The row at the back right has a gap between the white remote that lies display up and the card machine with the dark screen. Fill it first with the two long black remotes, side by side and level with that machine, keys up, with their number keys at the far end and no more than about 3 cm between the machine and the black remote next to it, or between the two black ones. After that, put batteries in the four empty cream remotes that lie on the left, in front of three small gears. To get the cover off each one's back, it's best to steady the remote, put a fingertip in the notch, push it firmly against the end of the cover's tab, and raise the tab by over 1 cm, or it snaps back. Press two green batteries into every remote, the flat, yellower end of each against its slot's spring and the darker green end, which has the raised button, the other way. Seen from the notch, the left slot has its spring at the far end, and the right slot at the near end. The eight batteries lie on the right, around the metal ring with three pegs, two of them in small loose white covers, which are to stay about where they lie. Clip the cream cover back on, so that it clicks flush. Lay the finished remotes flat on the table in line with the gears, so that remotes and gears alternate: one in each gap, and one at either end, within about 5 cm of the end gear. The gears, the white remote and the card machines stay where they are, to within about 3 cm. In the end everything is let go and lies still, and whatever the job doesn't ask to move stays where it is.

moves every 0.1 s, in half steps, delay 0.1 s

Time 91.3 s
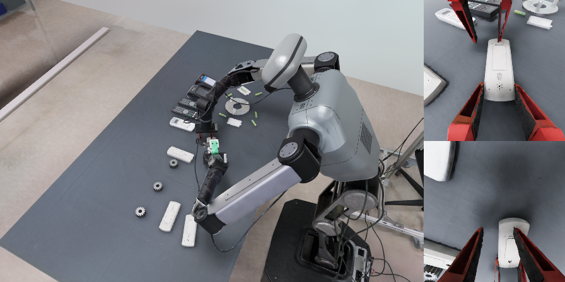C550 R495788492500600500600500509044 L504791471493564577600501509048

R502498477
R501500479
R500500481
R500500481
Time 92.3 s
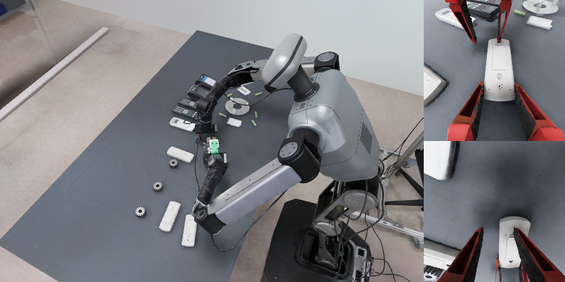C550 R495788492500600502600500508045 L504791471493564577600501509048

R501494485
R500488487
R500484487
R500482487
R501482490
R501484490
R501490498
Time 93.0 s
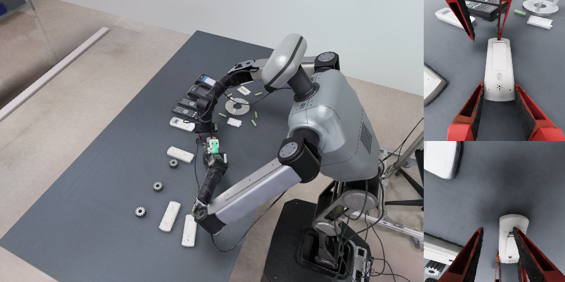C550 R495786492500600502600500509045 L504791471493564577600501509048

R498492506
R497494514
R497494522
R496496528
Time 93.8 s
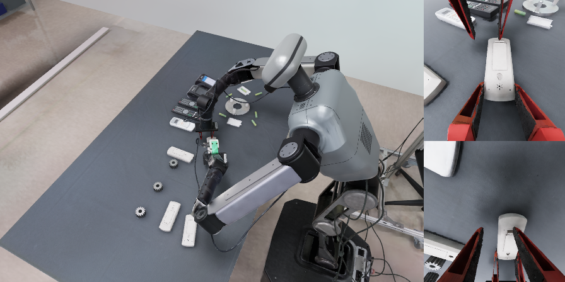C550 R496785492500600498599501511045 L504791471493564577600501509048

R540492525505504498500
R530496511507504498500
R515500499506504500500
R505502498
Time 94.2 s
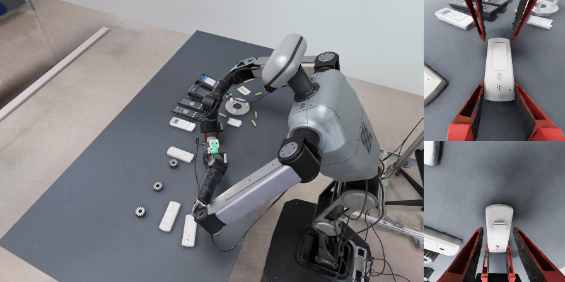C550 R502784488500600497600500510045 L504791471493564577600501509048

R503500499
R500500513507502498500
R498500523507502498500
R498500529506502500500
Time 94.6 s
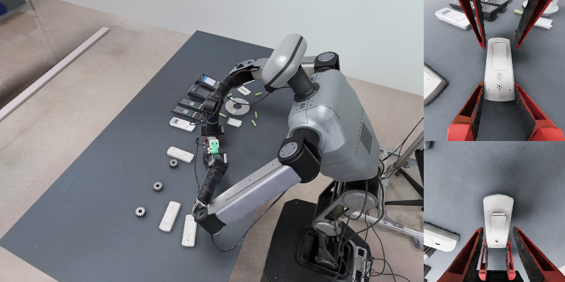C550 R502783484500600497599500511045 L504791471493564577600501509048

R500502532506504500500
R499502534506504500500
R498502531506504500500
R498500523
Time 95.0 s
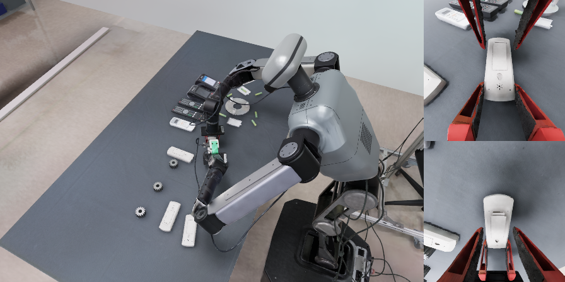C550 R502784485500600498599500511045 L504791471493564577600501509048

R499500516
R498500512
R498500506
hold
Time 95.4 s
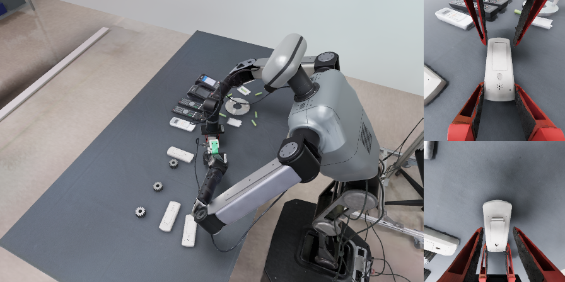C550 R502784487500600499600500510045 L504791471493564577600501509048

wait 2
R499506497
R499512496
R499516496
R502518494
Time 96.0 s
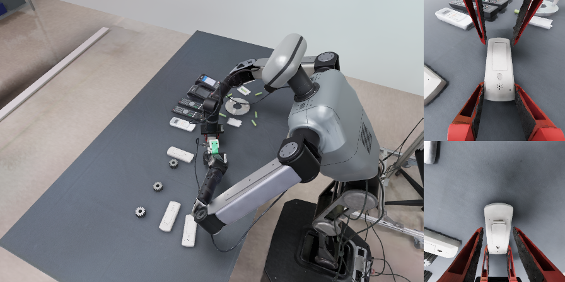C550 R502785488500600500600500509045 L504791471493564577600501509048

R502512494
R502506494
R500502494
R500502494
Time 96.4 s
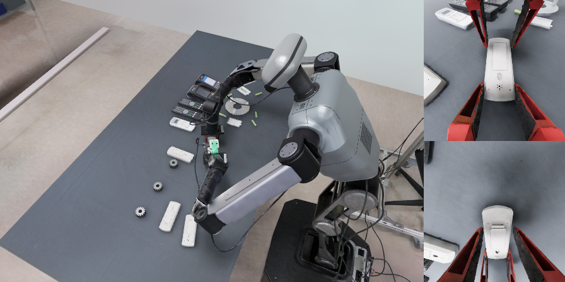C550 R502786488500600501600500509045 L504791471493564577600501509048

R500502494
R500502494
R500502494
hold
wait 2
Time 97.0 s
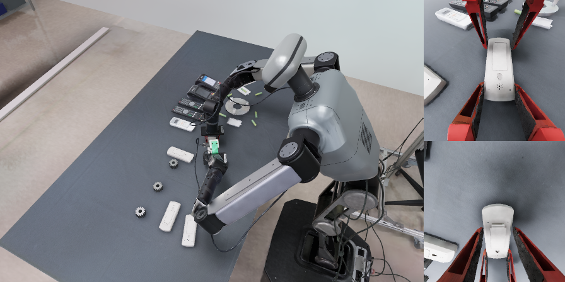C550 R502787487500600500600500509045 L504791471493564577600501509048

hold
R500500500500500500473
R500500500500500500473
R500500500498500499478
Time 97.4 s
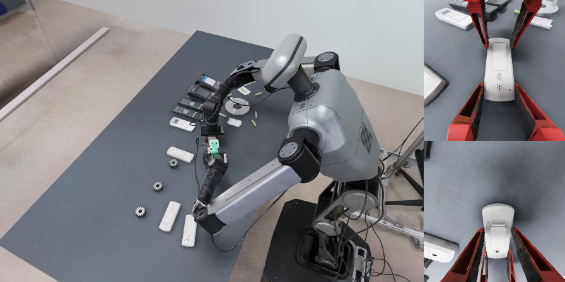C550 R502787487500600500600500509041 L504791471493564577600501509048

R500498500498500499478
R499498502500500500478
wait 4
R500498500
R502496501
R501496503
R501494503
R501496503500500500485
R502498501500500500494
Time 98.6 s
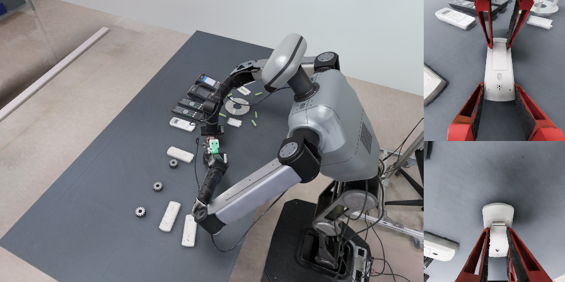C550 R502786487500600500600500509024 L504791471493564577600501509048

R502498501500500500494
R500498500501500498494
R500498500500500500504
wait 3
R500488500
R500478500
R527476501
R551482507502498501500
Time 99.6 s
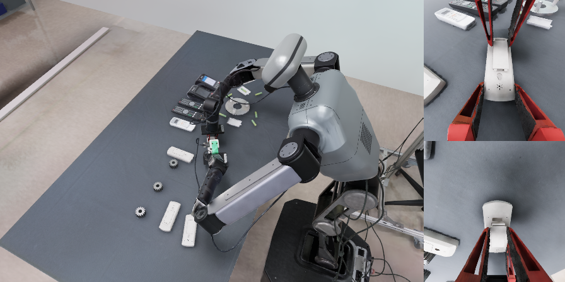C550 R504782486500600499600500510024 L504791471493564577600501509048

R571496516
R578506521503498499500
R557528518
R531546513
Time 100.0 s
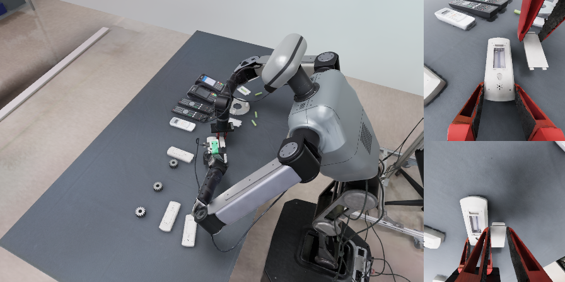C550 R516782487500600499599500513024 L504791471493564577600501509048

R513552506
R509552499498500499500
R505540498
R505532498
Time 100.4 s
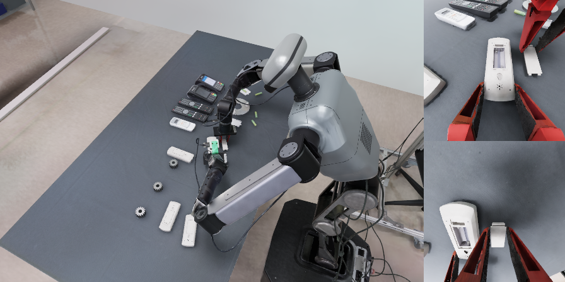C550 R518789488500600499599500513024 L504791471493564577600501509048

R502520501
R502510501
R500506500
R500506500
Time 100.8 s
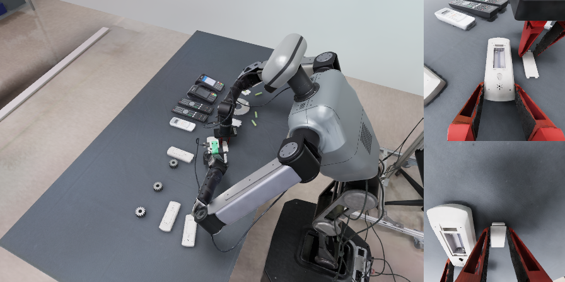C550 R518791488500600499599500513024 L504791471493564577600501509048

R500506500
R500506500
R500504500
hold
R499502502500500500514
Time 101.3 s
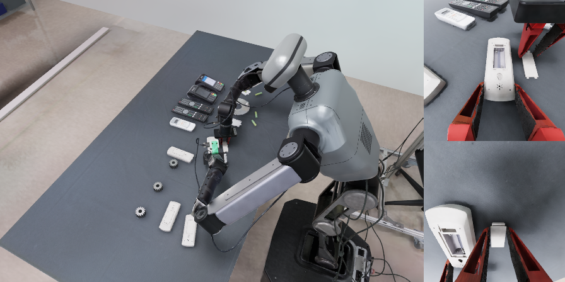C550 R518792488500600499599500513024 L504791471493564577600501509048

R500502500500500500510
R500500500500500500505
hold
hold
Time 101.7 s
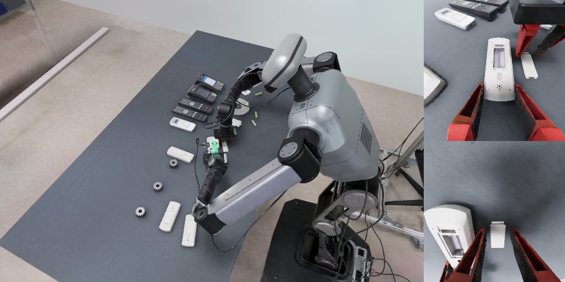C550 R518792488500600499599500513034 L504791471493564577600501509048

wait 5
R501486503501500498487
R502474505503502499487
R502444507502502501492
R504420508
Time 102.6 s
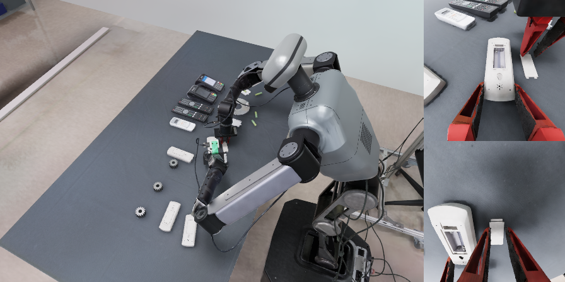C550 R519788487501600499599499512021 L504791471493564577600501509048

R533428539502494501500
R565446569503488503500
R599480594502490501500
R612500605503492499500
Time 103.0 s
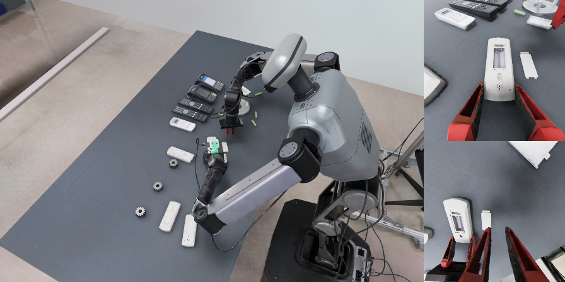C550 R529776495499600498598501520021 L504791471493564577600501509048

R616510606503494497500
R617512602501494496500
R606510592501496496500
R596510582503498497500
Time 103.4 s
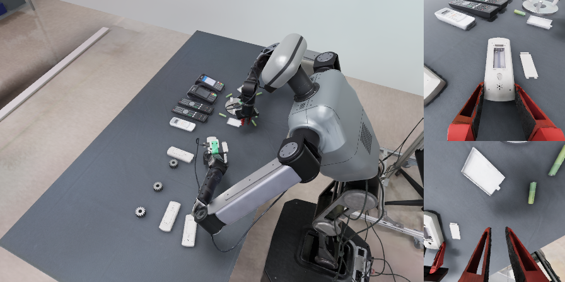C550 R549777511500600499596501528021 L504791471493564577600501509048

R572520561
R555530542501500498500
R532530524
R516526508
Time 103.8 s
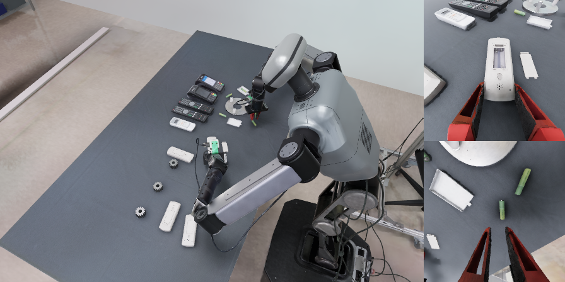C550 R559781520500600500596500530021 L504791471493564577600501509048

R506516500
R503508499
R501502498
hold
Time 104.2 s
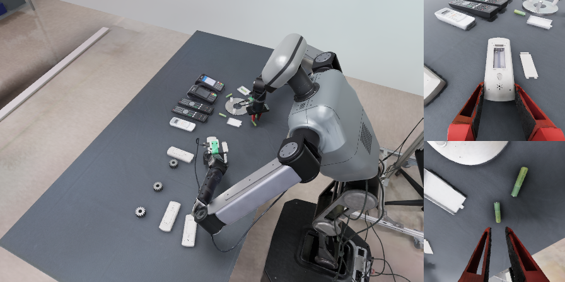C550 R560783521500600500596500529021 L504791471493564577600501509048

hold
R501514503500492500500
R501528509500482500500
R504536508499486497500
R506536502499494497500
R504530499
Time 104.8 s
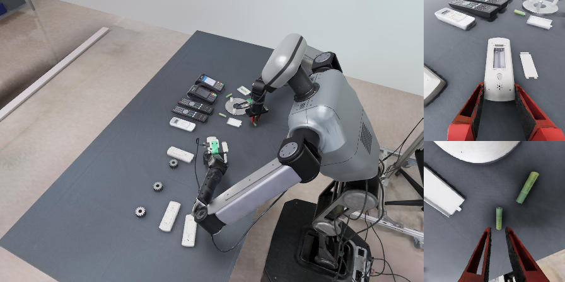C550 R559788522500600500592500538021 L504791471493564577600501509048

R504526495
R503516497
R503508497
hold
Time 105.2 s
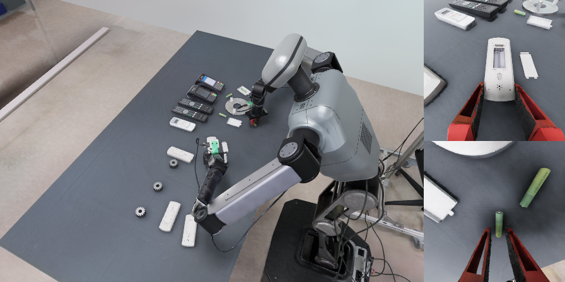C550 R560792522500600499592500538021 L504791471493564577600501509048

hold
R500500500500500500485
R500500500500500500485
R500500500500500500493
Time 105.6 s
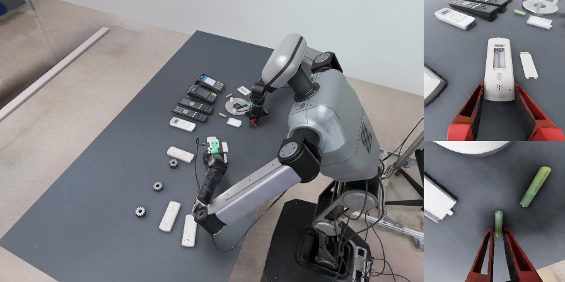C550 R560792522500600499592500538009 L504791471493564577600501509048

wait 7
R502486501
R501472503
R496442499501502498491
R487418500
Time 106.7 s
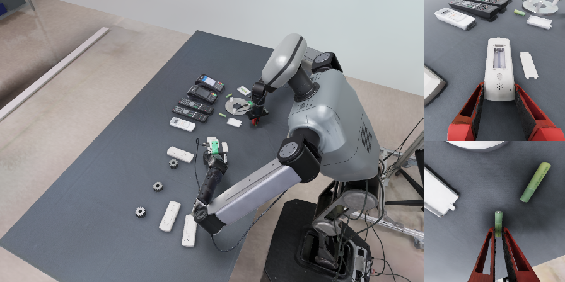C550 R561788520502600498592499538009 L504791471493564577600501509048

R441430469496508501491
R402454441491514501491
R375476414487512502491
R372484400483510500491
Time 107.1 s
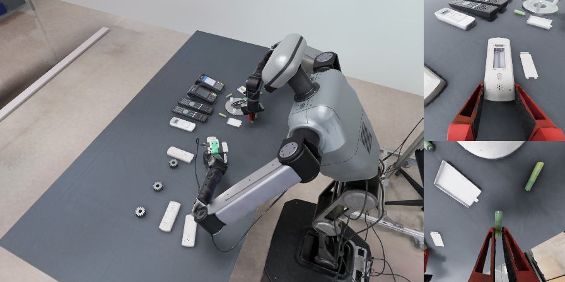C550 R548779512504600493596498528009 L504791471493564577600501509048

R374490399484512499491
R377490398485512499491
R381490397485512499491
R384490396484512499491
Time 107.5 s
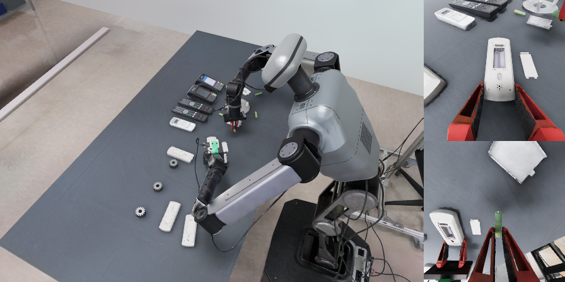C550 R525779496504598482598499517009 L504791471493564577600501509048

R396492409485510499491
R410492418487508500491
R437506438491504501491
R455518453493504502491
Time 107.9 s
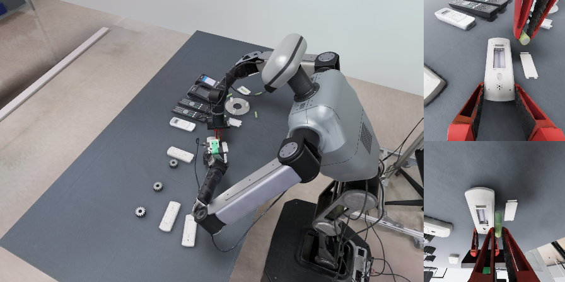C550 R507779482503596474599500510009 L504791471493564577600501509048

R479522474
R496524488
R502514494
R503506499
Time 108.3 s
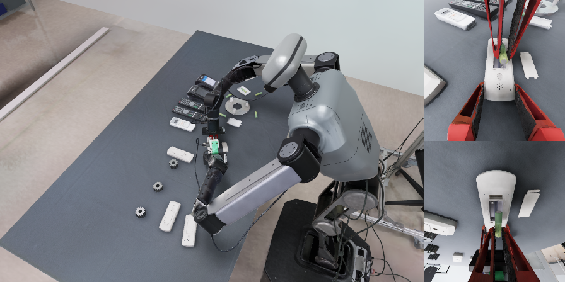C550 R504782478502596472600500509009 L504791471493564577600501509048

hold
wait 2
R501508503
R501516503
R502522505
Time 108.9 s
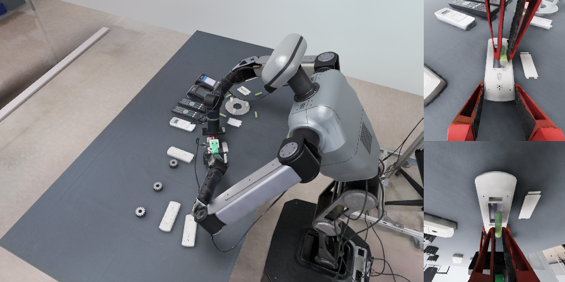C550 R504784479502596472600501509009 L504791471493564577600501509048

R502522505
R500512511
R499504515
R499500510
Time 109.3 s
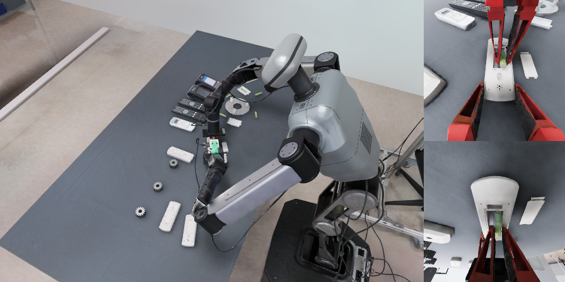C550 R504786479502596472599501510009 L504791471493564577600501509048

R499500508
R498498506
R499498504
R499498504
hold
R499500502501500498514
R501500503501500498513
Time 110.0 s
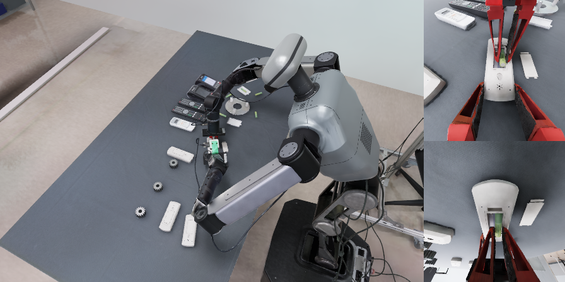C550 R504786480503596471600500510011 L504791471493564577600501509048

R499500502502500501510
hold
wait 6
R503490499
R506482500
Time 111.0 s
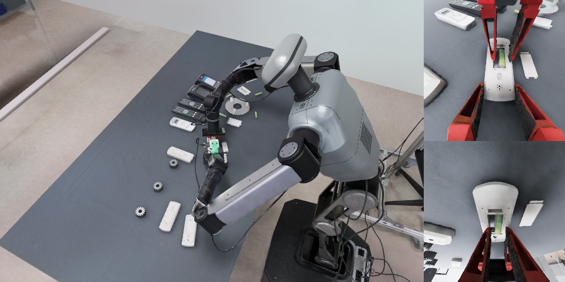C550 R505786480503596472600500509021 L504791471493564577600501509048

R518488498
R527498503
R525514502
R520526503
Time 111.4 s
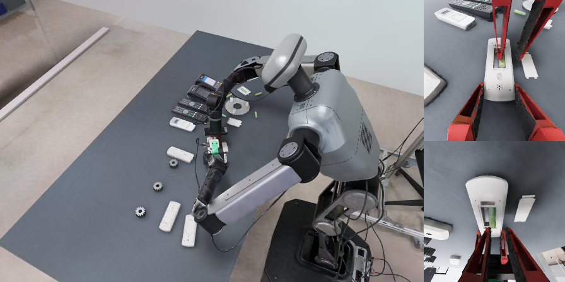C550 R508785480502596473599501510021 L504791471493564577600501509048

R520532498
R523534493
R531542490
R537550490496502492500
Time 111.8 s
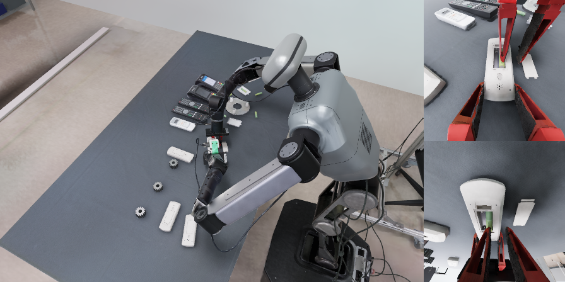C550 R508786480499596473599504511021 L504791471493564577600501509048

R542554489497502490500
R544552490497502490500
R542548489497502490500
R542548489498502489500
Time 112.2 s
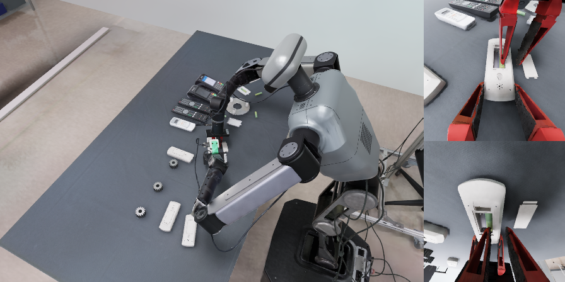C550 R508788480497596473599506511021 L504791471493564577600501509048

R542548489496502486500
R542548489496502486500
R541546491498504487500
R543548492498504487500
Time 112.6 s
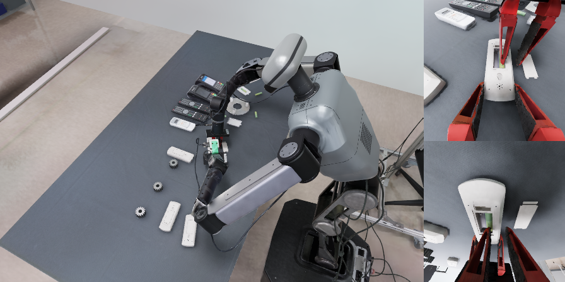C550 R508788480497596473599506511021 L504791471493564577600501509048

R541548491498502489500
R541546491498502489500
R537538492498502487500
R530528492498500487500
R520512496498502487500
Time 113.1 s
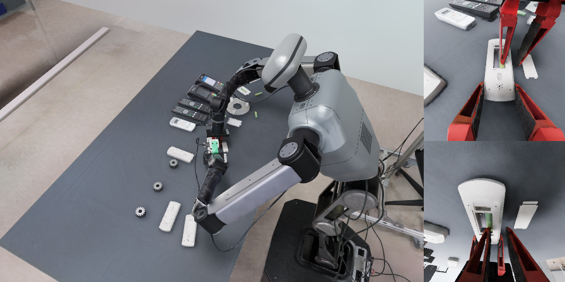C550 R508788480498596473599505510021 L504791471493564577600501509048

R510496501500502489500
R506480502499502491500
R498466499
R496466501
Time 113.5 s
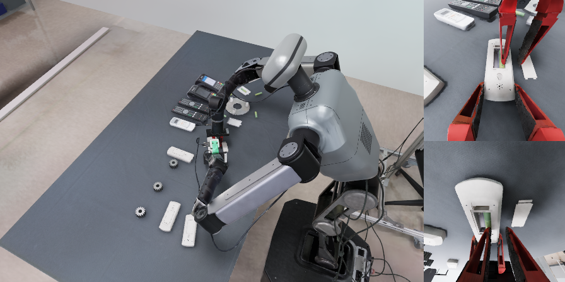C550 R509786480503596472600499509021 L505791472493564577600500509048

R492472504
R497486501
R500494500
hold
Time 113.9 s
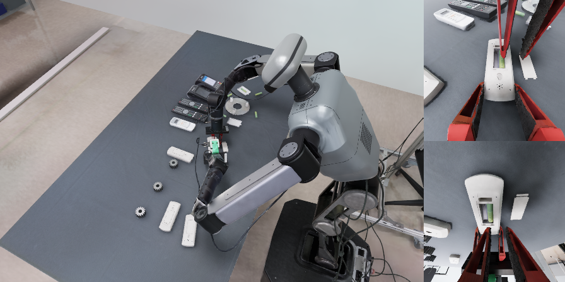C550 R508782480502596472600500510021 L505791472493564577600500509048

hold
R499490508
R499484516
R498470542502494501500
R501462564502488501500
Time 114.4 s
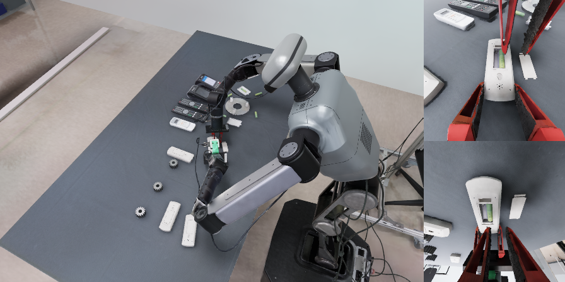C550 R509780482504596472599499512021 L505791472493564577600500509048

R507474602506470502500
R516490631508454503500
R525502642508450501500
R528506645508448503500
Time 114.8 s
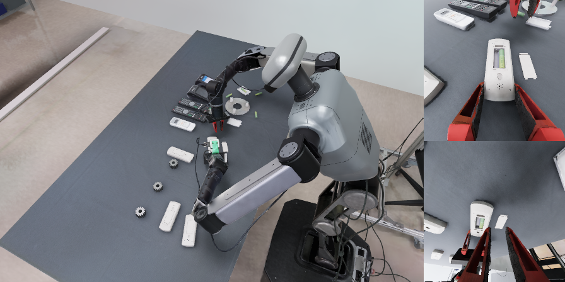C550 R512777502510597478590500544021 L505791472493564577600500509048

R527506641508450503500
R529506637508452503500
R527506617506458502500
R526508602505464504500
